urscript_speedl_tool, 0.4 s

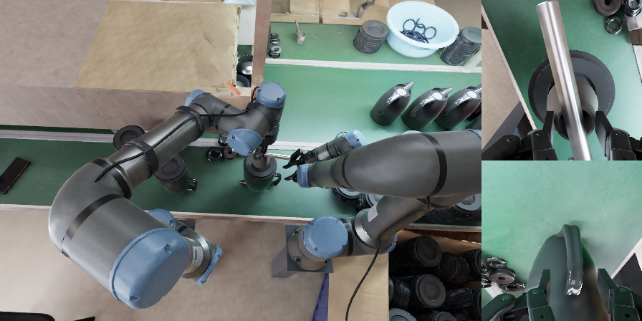R 200 1004 460, -63 78 -4, 6 0 -100, 46. L 87 847 463, 0 100 -1, 38 1 93, 41. Camera 1128, 1 89 46, 100 -1 0

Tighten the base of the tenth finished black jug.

speedl(in_tool([0.000, 0.000, 0.000, 0.00, 0.00, 0.00]), a=5) # right
rq_move(120) # right
speedl(in_tool([0.005, 0.000, -0.002, -0.01, 0.01, -0.02]), a=5) # left
rq_move(249) # left
